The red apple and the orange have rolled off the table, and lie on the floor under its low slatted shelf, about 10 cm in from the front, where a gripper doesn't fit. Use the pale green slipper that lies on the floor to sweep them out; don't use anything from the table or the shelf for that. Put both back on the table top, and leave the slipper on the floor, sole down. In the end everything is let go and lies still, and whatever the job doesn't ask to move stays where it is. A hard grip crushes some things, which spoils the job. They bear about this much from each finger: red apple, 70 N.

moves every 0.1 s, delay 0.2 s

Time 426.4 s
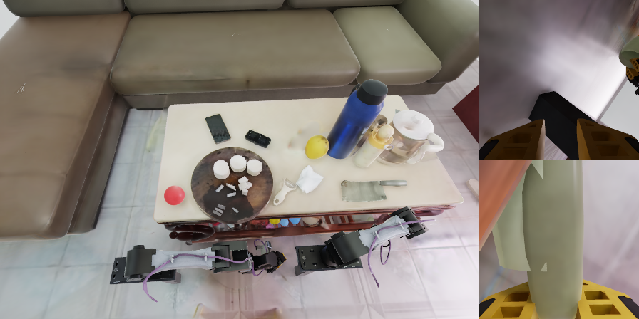C559 R661812317537589527557501418016 L555807291577561517548426546019

R501499503502498503490
R500499503502498503490
R500498502502499503490
R499498502501499503490
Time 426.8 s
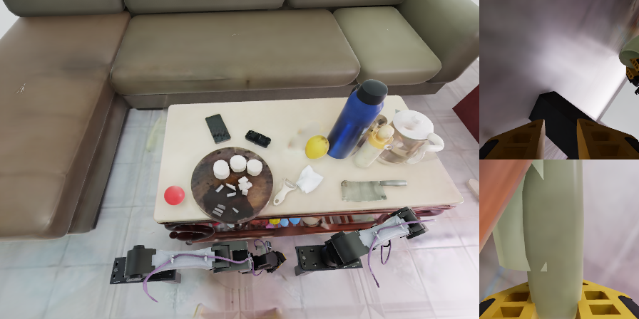C559 R661812317536589527557502418016 L555807291577561517548426546019

R499498502
R499498502
R499498502
R499498502
R496498500
R493498498500499502490
R487498495
R481498492
R475497488
R472497486500498501490
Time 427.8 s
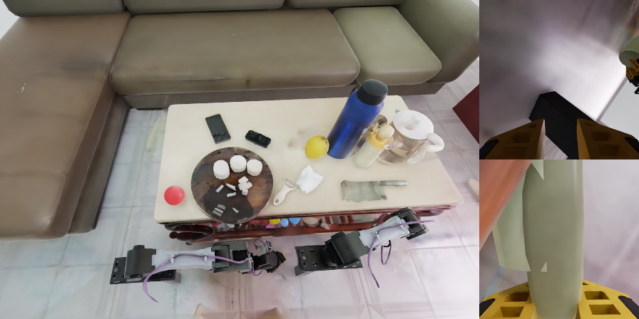C559 R661812317536589527558502418016 L555807291577561517548426546019

R471497482499496501490
R472497480499494501490
R474498479500493501490
R476497479501492501490
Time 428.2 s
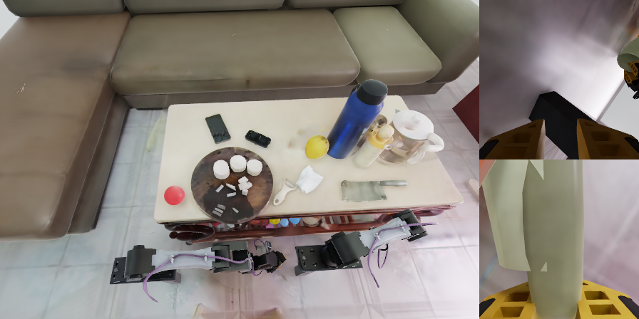C559 R657811313536589527558501419016 L555807291577561517548426546019

R478497480501491500490
R479497479501491500490
R480497480501491500490
R482497481501490500490
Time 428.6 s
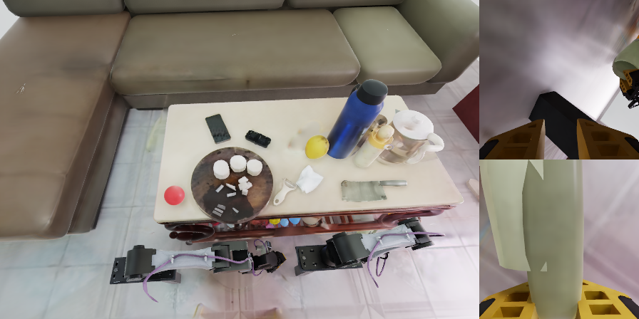C559 R652810306533590529563502422016 L555807291577561517548426546019

R483496481501490501490
R483496482501490501490
R483496481501490502490
R482495480501491503490
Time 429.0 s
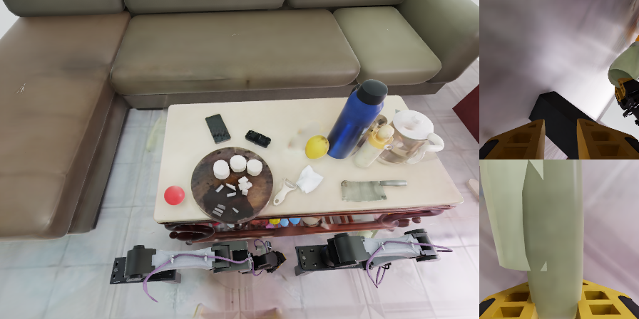C559 R650810298532589532570500428016 L555807291577561517548426546019

R486494480501490503490
R489492481501489503490
R492489489503484502490
R490488495504479502490
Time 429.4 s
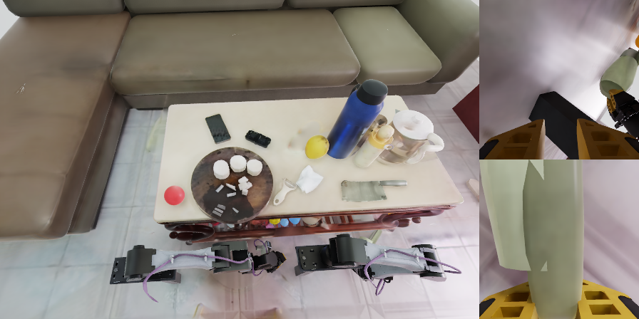C559 R648811286531591528569499428016 L555807291577561517548426546019

R486489499506477503490
R486488500508476503490
R487487500509476504490
R488486500509476505490
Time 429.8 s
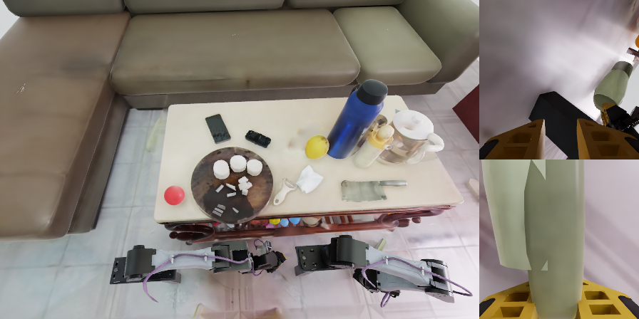C559 R650809274531592524571495429016 L555807291577561517548426546019

R492484500508477504490
R496482501507478503490
R500481505507479501490
R505481508506480499490
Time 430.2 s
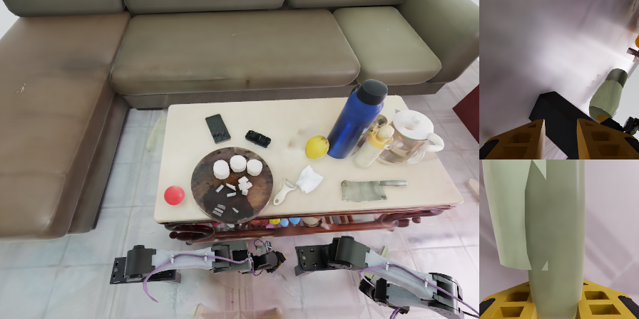C559 R652807262527594522576494435016 L555807291577561517548426546019

R505483515507482498490
R503485521508483498490
R499487528510485499490
R497489531511486500490
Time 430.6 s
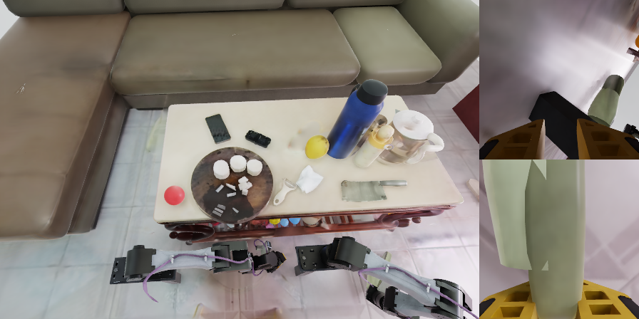C559 R655805255527594519579490439016 L555807291577561517548426546019

R497489531511486500490
R498489531511486499490
R499489531511487499490
R499488531511487498490
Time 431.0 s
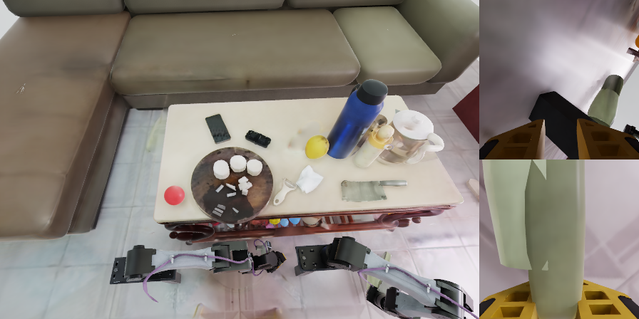C559 R655805254526595519580490441016 L555807291577561517548426546019

R499489529511489498490
R498492528511490498490
R497495526510493499490
R495498521509495500490
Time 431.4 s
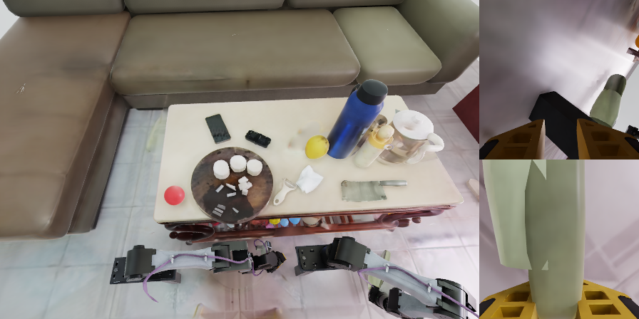C559 R657802255526594521583490445016 L555807291577561517548426546019

R496499514507498500490
R499499507504500499490
R500500503
hold
